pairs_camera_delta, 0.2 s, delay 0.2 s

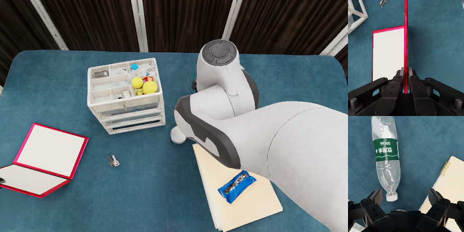R 118 -38 796, 8 28 96, 69 68 -26, 80. L -504 193 685, 33 2 94, -24 97 7, 5. Camera 857, 1 -36 -93

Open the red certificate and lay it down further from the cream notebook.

R: position x=+21 y=-66 z=+49 rotation rx=+5.1 ry=+2.6 rz=-7.4 grip=+4 | L: position x=-1 y=-2 z=+6 rotation rx=+0.6 ry=+0.1 rz=+0.2 grip=-5
